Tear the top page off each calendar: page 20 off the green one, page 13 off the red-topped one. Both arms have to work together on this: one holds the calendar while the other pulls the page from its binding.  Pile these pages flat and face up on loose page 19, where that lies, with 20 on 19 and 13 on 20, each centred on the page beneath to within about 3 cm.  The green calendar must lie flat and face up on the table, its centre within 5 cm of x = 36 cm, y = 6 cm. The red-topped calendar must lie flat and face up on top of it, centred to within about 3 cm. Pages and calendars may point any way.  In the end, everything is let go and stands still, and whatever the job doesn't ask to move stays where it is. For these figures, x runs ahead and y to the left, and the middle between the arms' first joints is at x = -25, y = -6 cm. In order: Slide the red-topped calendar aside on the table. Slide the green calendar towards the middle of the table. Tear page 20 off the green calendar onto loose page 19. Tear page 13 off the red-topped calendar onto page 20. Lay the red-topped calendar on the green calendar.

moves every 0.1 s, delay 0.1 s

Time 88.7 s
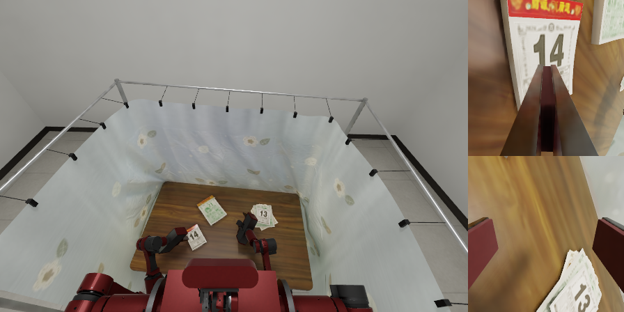C546 R515792396478562575544438564070e557773270 L440793365551577539567436538000e431774273

R424507492479494526500e503496544
R430504487476495524500e503494545
R437500483475495521500e503491545
R445497480474495518500e503489544
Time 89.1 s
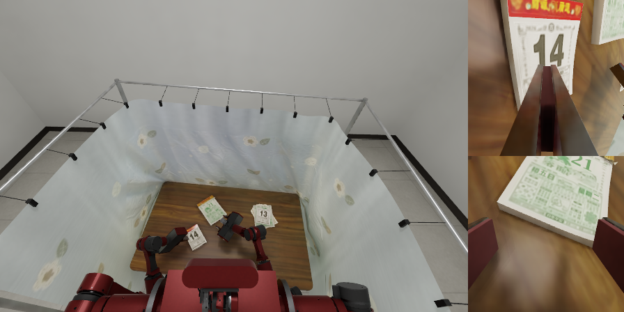C546 R484795391447568550555482582070e559772289 L440793365551577539567436538000e431774273

R455494479473497516500e503488542
R464491479473498512500e503486540
R473490481475497509500e503485537
R480488484478498507500e503486532
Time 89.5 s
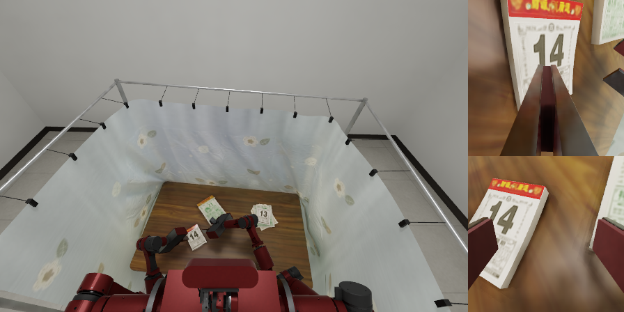C546 R465793381430569519550528582070e560767306 L440793365551577539567436538000e431774273

R486489487480499505500e502487526
R491489490484499503500e501488521
R495491494488500502500e502492515
R497495496493500501500e502495509
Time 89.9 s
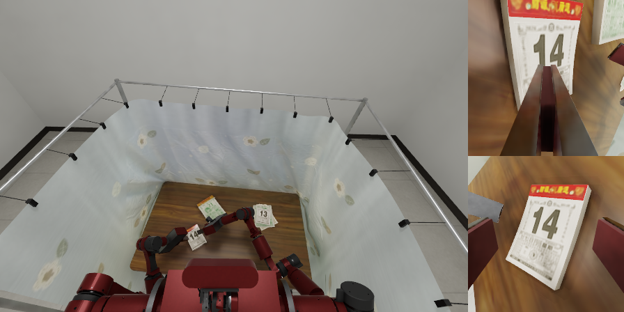C546 R460788376425567499546553572070e561762316 L440793365551577539567436538000e431774273

R499498499e501499503
hold
hold
hold
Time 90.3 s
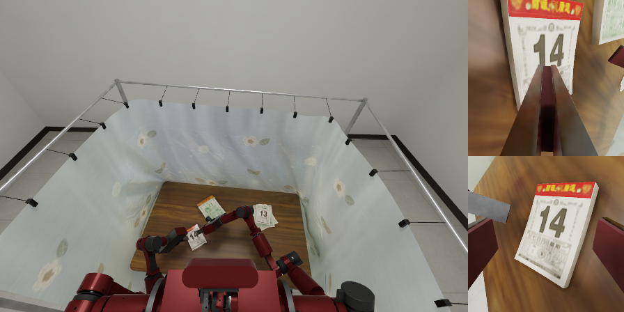C546 R459788375425566496546556569070e561760318 L440793365551577539567436538000e431774273

hold
R499506500500500500465 L500503500500500500535
R499512501500500500465 L500506500500500500535
R499514501500500500488 L500507500500500500516
R498514501 L500507500
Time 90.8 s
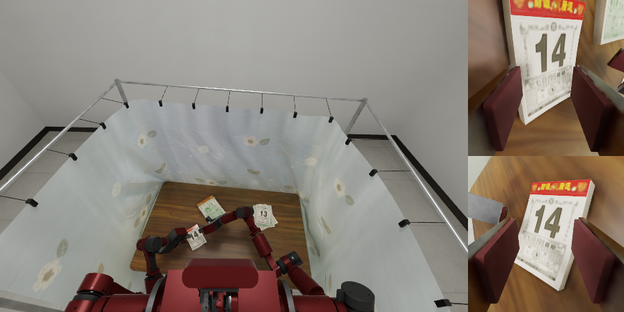C546 R459790376425566497546555569038e561761318 L441794365551576540566436539035e431774273

R498514501 L500507500
R498514501500499500500 L500507500500499500500
R498514501 L500507500
R498513501 L500507500
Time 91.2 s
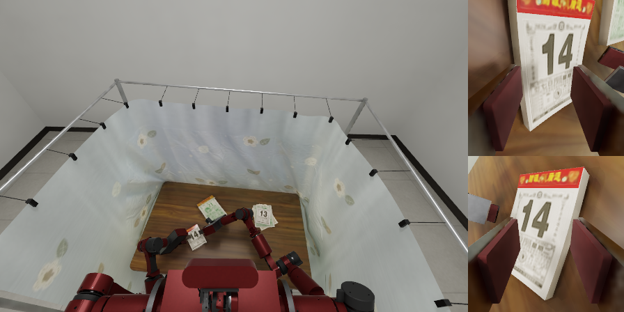C546 R459797377425566496546555570037e560761318 L441798365551576540566436539035e431774270

R497511499 L502509502
R495511497 L505510503
R496506498 L503506502
R496501497 L503502502
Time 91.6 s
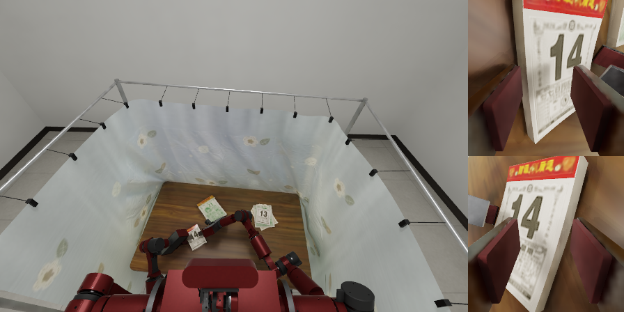C546 R457801377425566496546555570037e560761317 L441801366551576540566436539035e431774269

R495500496 L505500504
R494499496 L506499504
R494497496 L506497504
R496494498 L504494502
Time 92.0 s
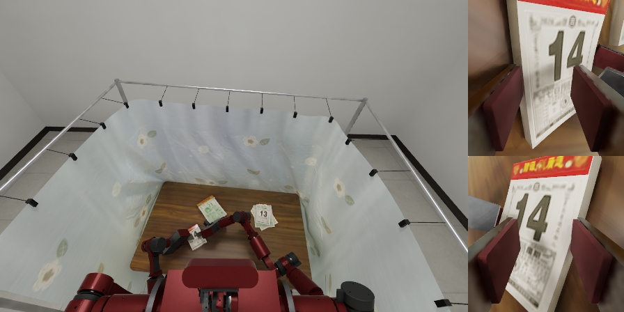C546 R456801375426567496546555570037e559761317 L443802366550577539566437540035e432774270

R499493499 L502493501
R499489499 L502489501
R499486499 L501486501
R499485500 L501485501
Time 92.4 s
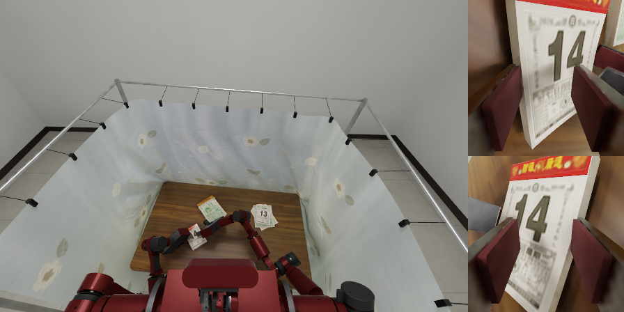C546 R456798375426567497546555570037e558760317 L443799366550578539566437541036e433773271

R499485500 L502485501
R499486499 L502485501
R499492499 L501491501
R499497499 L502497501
